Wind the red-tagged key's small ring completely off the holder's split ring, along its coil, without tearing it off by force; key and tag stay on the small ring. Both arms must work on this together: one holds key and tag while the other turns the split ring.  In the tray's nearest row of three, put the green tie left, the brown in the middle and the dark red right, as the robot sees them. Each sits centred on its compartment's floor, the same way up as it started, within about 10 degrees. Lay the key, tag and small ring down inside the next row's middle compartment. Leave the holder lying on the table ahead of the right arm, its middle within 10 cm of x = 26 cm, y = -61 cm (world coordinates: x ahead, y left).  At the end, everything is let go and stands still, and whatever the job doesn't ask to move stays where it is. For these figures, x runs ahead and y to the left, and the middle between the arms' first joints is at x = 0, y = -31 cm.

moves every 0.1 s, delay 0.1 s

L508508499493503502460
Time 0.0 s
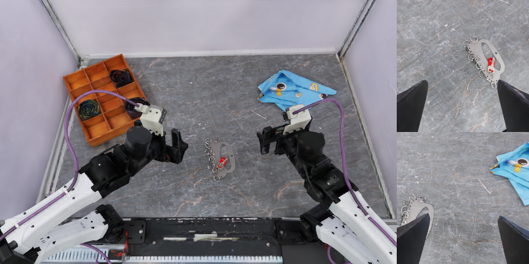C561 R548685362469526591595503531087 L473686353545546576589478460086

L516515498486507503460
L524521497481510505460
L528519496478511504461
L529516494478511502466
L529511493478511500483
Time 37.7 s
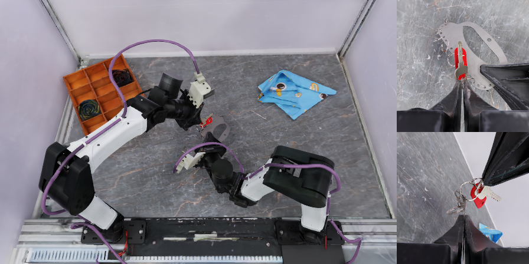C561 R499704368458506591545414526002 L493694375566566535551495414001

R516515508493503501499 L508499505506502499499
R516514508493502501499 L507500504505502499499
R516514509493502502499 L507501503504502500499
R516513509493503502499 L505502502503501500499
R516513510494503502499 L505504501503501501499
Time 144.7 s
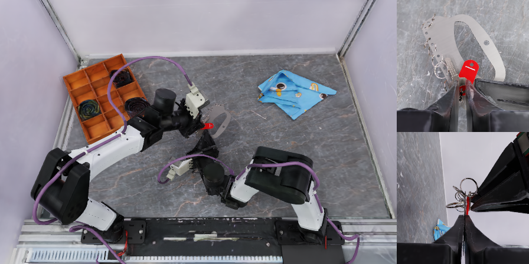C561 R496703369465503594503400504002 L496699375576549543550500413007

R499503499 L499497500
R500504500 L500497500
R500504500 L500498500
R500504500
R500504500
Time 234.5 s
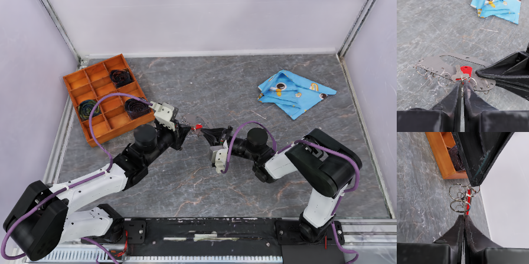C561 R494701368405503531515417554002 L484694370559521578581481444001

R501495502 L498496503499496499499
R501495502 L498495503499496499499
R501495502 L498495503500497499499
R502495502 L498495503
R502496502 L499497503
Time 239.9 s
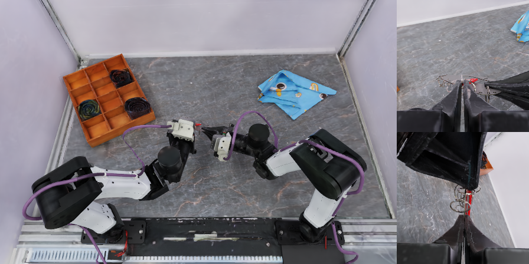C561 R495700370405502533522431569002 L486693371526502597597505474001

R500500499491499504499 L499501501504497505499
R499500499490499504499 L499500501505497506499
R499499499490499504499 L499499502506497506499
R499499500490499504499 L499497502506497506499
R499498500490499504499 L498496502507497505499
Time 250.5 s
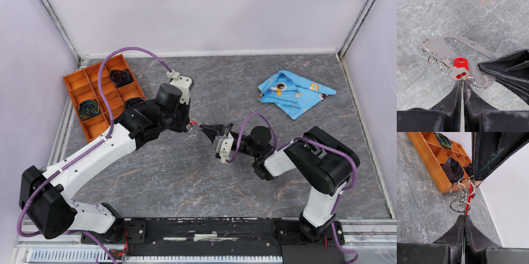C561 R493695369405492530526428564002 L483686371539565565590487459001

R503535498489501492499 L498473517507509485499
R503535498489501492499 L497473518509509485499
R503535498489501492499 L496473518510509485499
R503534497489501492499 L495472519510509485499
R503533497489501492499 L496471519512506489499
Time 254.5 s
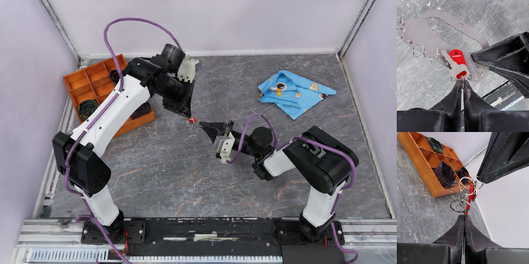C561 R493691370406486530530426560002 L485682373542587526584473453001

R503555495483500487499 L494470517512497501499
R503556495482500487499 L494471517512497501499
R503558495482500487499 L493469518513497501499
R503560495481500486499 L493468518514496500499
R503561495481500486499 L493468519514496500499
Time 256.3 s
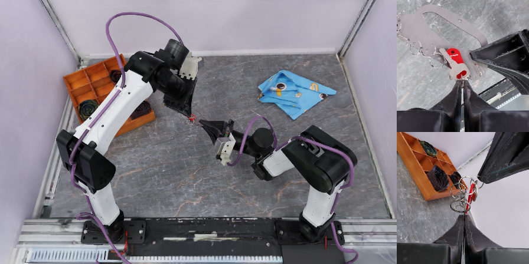C561 R493689370406483530531422554002 L485679372538589524585476453001

R503562495487501482499 L489477506511500502499
R504563496488501482499 L489478505510501503499
R504563496486501482499 L489478505510501503499
R505562496487501482499 L489479504510501503499
R505562496488502482499 L489480502509501503499
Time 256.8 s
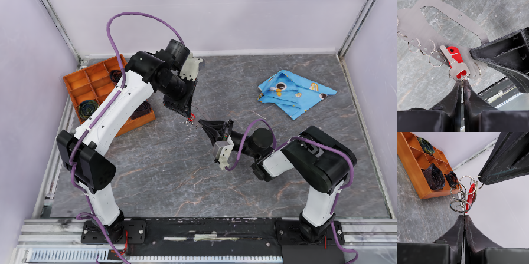C561 R493689369406483529529417547002 L485679371537590523585477452001

R505562497487502482499 L489480503509501503499
R505562496485501483499 L489480503509501502499
R505562497483502484499 L490479504509500502499
R505562497482501485499 L491479505509500501499
R505562497481501485499 L492478505509500500499
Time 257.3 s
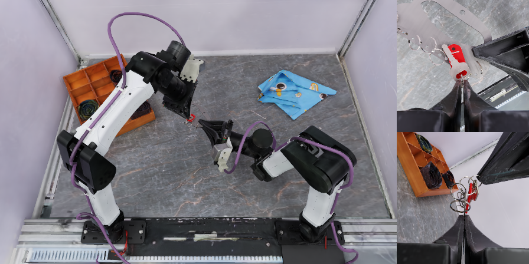C561 R493689369406484529528414542002 L484679370535591523585480451001

R505562498481501485499 L494478504508500499499
R505560498481501486499 L495477505509500498499
R505560497481501486499 L495477506509500498499
R505560497481501486499 L495477506509500498499
R505560498481501486499 L495477506509500498499
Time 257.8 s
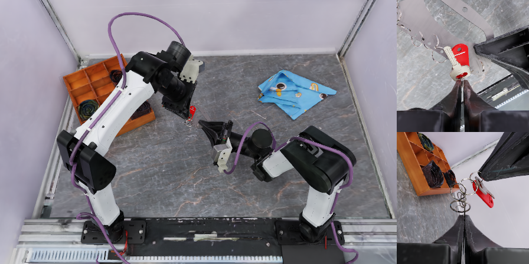C561 R493689369405485529527413542002 L483680370533591523585481451001

R505558497480501486499 L497481507508500499499
R504556497480501486499 L498485508507500499499
R504554497479501486499 L500489510506500500499
R504551497479501487499 L501493511505501500499
R503548497480501488499 L502495511505501500499
R503544496481501489499 L503493511505501499499
R503540496482501490499 L503491510505501498499
R503536496482501490499 L504491509505500499499
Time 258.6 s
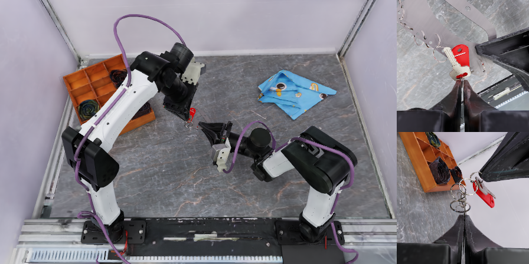C561 R493692369405490529524414546002 L483683371530593520586483452001

R503533496483501491499 L505490509505500499499
R502530496484501492499 L505490509505500499499
R501528496484501493499 L505490508505499499499
R501526495484501493499 L505491507504499499499
R500523495485500494499 L506492507504498500499
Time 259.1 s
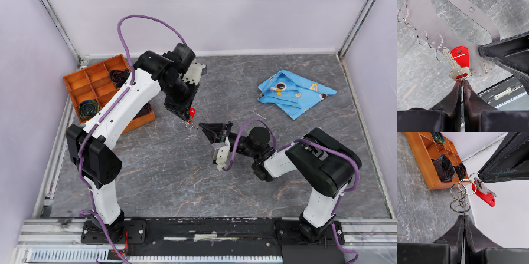C561 R493693369405493531522416550002 L483685371528594518586484452001

R500523495486500494499 L506490507504498499499
R499524495487500494499 L505490506505498499499
R499523495488500495499 L505489506505499498499
R499521495489500495499 L505488506505499498499
R500521496490500495499 L505488506505499497499
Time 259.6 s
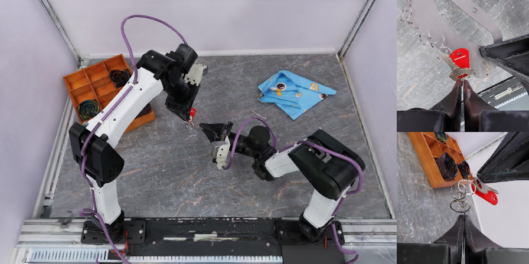C561 R493694369405495531522418553002 L483685372526595518587485453001

R499521496490500495499 L505488506505499497499
R500521496490500495499 L504489505505499498499
R500521497491500495499 L504491505505499498499
R500520497492499495499 L503492505504499498499
R500521496493499495499 L502494504503500498499
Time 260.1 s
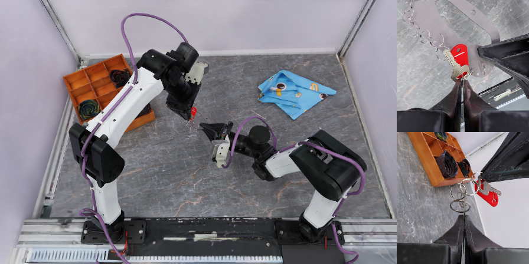C561 R494694370406496533523419555002 L484684372526594519587485453001

R500520496493499495499 L501494504503500498499
R500519496494499495499 L501494504503500498499
R500519496494499495499 L501494504503500498499
R500519496494499495499 L501494504503500498499
R499519496493499495499 L502496504503500498499
R499518496493498495499 L502498504503499499499
R499517496493498496499 L502500503
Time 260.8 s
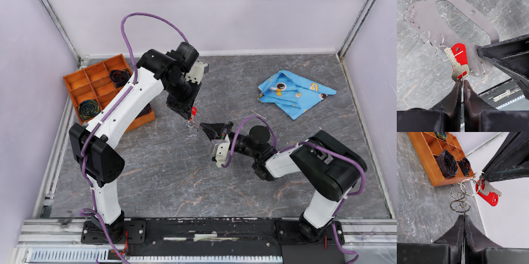C561 R494694370406496534523420555002 L484684372527594520587485453001

R498516495493498496499 L502501503
R497515495493498496499 L502503503
R497514495493497496499 L502504503502498500499
R496513494493497496499 L502506502
R496513494493496496499 L502508501
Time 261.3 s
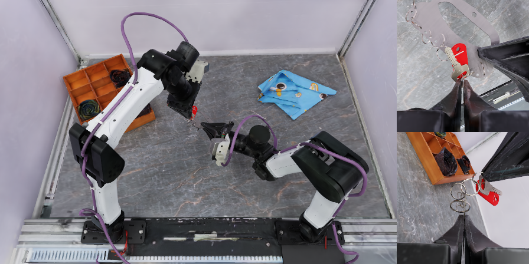C561 R494694370406497535524421556002 L485684373527594522587486454001

R496512494493496496499 L503509501
R495510495494496497499 L503509500501498500499
R495508495495496497499 L503507500
R495507495496496498499 L503505500
R495506495497496498499 L503503499
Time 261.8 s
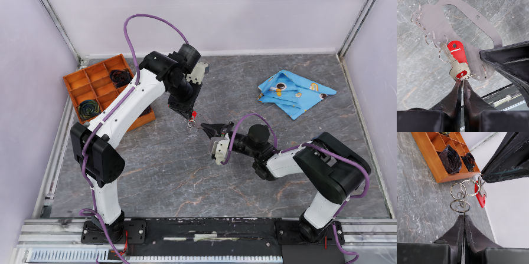C561 R494695370406500535523423560002 L485686374525594523589487455001

R495505495497496498499 L503503499
R495505495498496498499 L503503499
R495504495498496498499 L503502498
R495503495499497499499 L503500498
R496501495500497500499 L503499498
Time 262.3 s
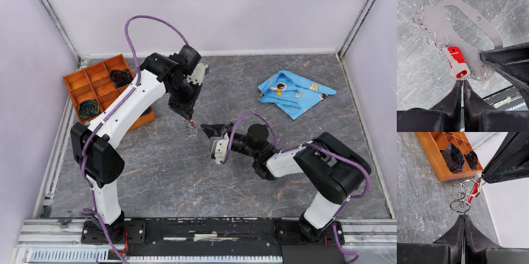C561 R494696370406502535522424561002 L485687374524594523589488456001

R497500495 L503499498
R497500496 L502499499
R497500497 L503499499
R498500497 L503499500
R498500498 L502499500
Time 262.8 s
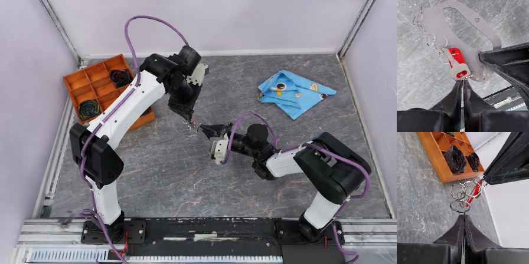C561 R494696369406502534521424562002 L485687373524594524589488456001

L502499500
L502499500
L502499500
L502499500
L502499500
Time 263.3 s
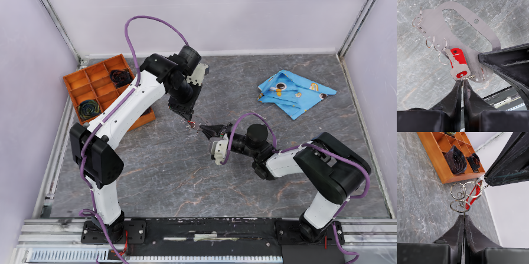C561 R493696369406502533520424562002 L485687373525594524589488456001

L502499500
hold
hold
hold
hold
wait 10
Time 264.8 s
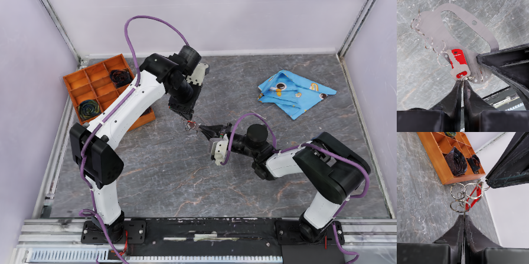C561 R493696369405501533520424562002 L485686373525594524589487456001

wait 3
R501505501497502499499 L501504500501500501499
R502509502495504498499 L501507501501500502499
R502513503493506497499 L501510502502500503499
R502517504491508496499 L501512501502500504499
R503520504489509495499 L501515501503500505499
R504523505488509495499 L501517501503500506499
R505523505488509494499 L501517501504500506499
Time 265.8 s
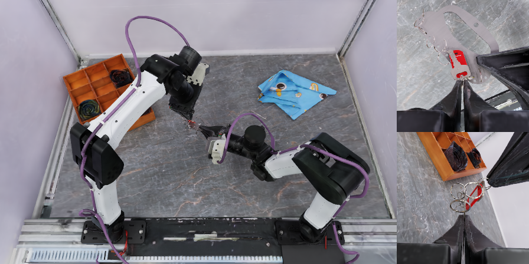C561 R493698370407504538523427564002 L485688374524594525589489456001

R506523506488510494499 L501516501504500506499
R506523507488510494499 L501516501503499506499
R506522507488510494499 L501515500503499505499
R506519506490508495499 L500513499502499505499
R506521505490508494499 L500514498502500505499
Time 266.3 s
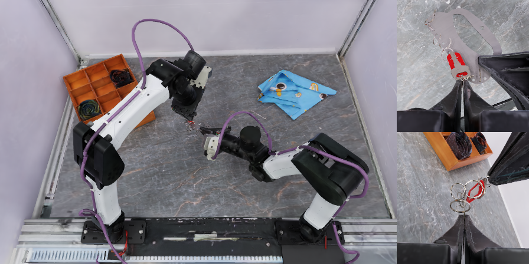C561 R493702371411510544527433569002 L486691376521593529589494455001

R507520505490508494499 L500514497502500505499
R507520505490508494499 L500514497501499505499
R507521505490508494499 L500514496501499505499
R508520506490509494499 L500514496501499505499
R508520506490508494499 L500514496501499505499
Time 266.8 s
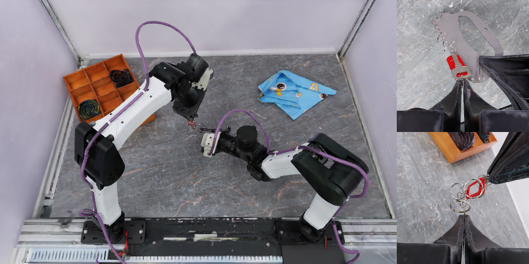C561 R493705372414515549530437572002 L486693377519593532589497455001

R508519504492507494499 L500513495500500504499
R508516503494505495499 L499511494499500504499
R507515502495504495499 L499510494499500503499
R507515502495504495499 L499510493499500504499
R507515502495504495499 L499510493499500504499
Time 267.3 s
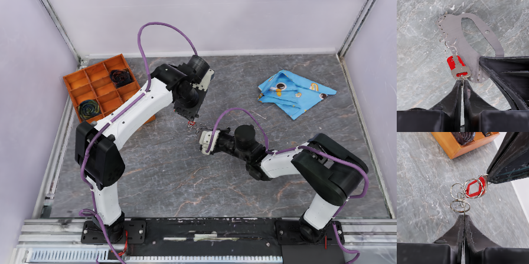C561 R494706373415518550531439573002 L487694377518593533589499455001

R506513501496503496499 L498508493499500503499
R505511501497503497499 L497506494498499502499
R504509500497501497499 L496505492497499502499
R504509500497501497499 L497503492497500501499
R504509500497501498499 L498502493497500501499
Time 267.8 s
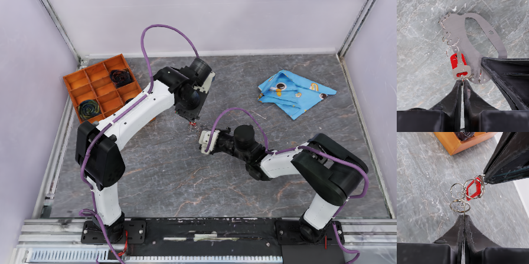C561 R494707373417519552532440573002 L487696377516592535590502456001

R504509500497501498499 L498502493497500501499
R504509500497501498499 L499501495
R504509499497501498499 L499501496
R504508499498501498499 L499500497
R503508499498501498499 L500500497
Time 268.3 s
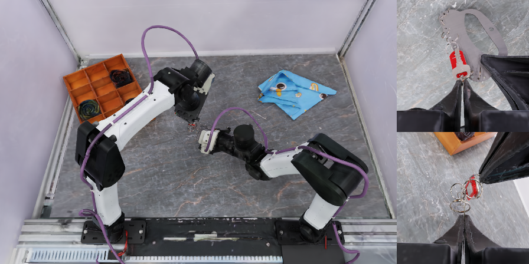C561 R494707373417519552532440573002 L486696376515593534590502456001

R503508499498501498499
R503508499498501498499
R503508499498501498499
R503508499498501498499
R503507499 L501499501
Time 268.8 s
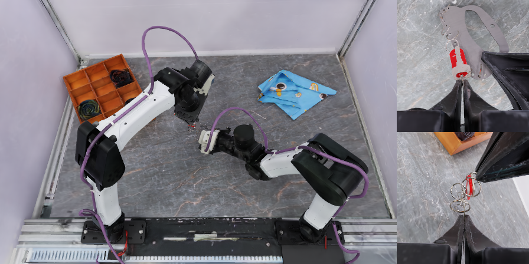C561 R494707373417519552531440573002 L486696375514594532590502456001

R503507499 L501499502
R503507499 L501499502
R503507498 L501499502
R503507498 L501499502
R503507498 L501499502
R503504499499498499499 L501499502498501501499
R503502499501495500499 L501498502496501502499
R501499498502492500499 L501499502494500503499
R501497497503489501499 L499503502492500505499
R499499496504489501499 L497505502493500505499
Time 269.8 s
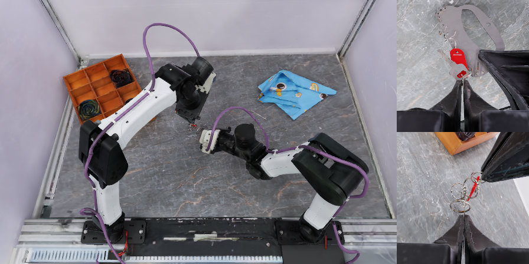C561 R494707373416519550530440574002 L487695375514594530590501456001

R497501494505489501499 L496507502493500505499
R495502493506489502499 L495509502494500504499
R495503492506489502499 L496510503494500504499
R495503492506489502499 L497510504495500503499
R495498493507489503499 L497505507497500502499
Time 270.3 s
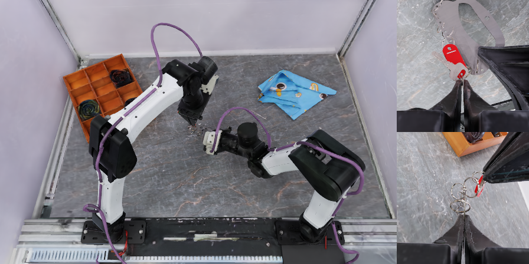C561 R495709373412519543524440576002 L487698375509597522589501455001

R494496494507489504499 L497504508497500502499
R494496493507489504499 L497505509497500502499
R493496493507491502499 L497504509
R492493494507492502499 L497500508
R492492495506494501499 L497499508500500500499
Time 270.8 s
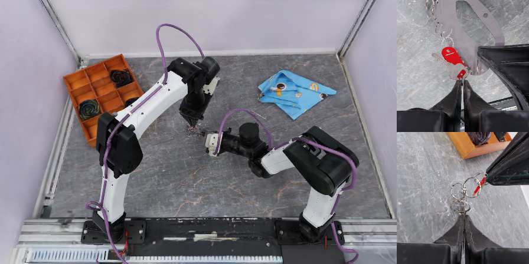C561 R494711373410518539521439577002 L487700375507598517589502455001

R491493496506494500499 L497499508
R491494497506495500499 L497499509
R491494498505495499499 L497499508500500500499
R491494498505496499499 L497498506
R492494498505495500499 L498498505
